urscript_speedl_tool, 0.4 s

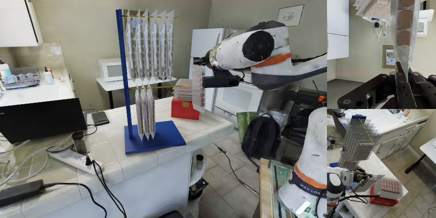R 168 110 720, -16 26 95, -99 -1 -17, 5. Camera 466, 0 42 91, 100 0 0

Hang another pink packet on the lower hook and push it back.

speedl(in_tool([0.109, 0.038, -0.016, -0.05, -0.28, -0.01]), a=5)
rq_move(255)
